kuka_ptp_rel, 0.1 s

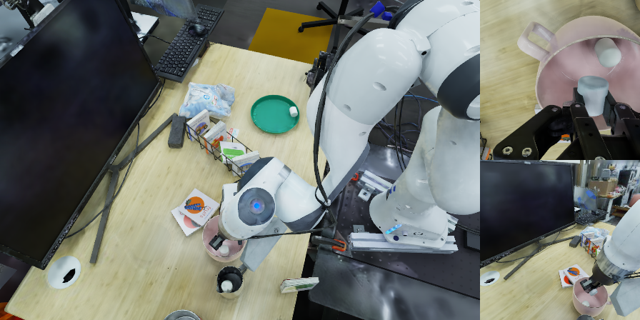R joints 10 14 16 -141 -50 159 92, 454 226 96, 26 -10 -96, 37 93 0, 24. Camera 319 494 972, 17 -49 -85, -95 -32 0

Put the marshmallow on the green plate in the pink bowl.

PTP_REL {A1 0.25, A2 0.84, A3 -0.46, A4 0.47, A5 -0.98, A6 0.25, A7 0.78}
GRIP(24.1)
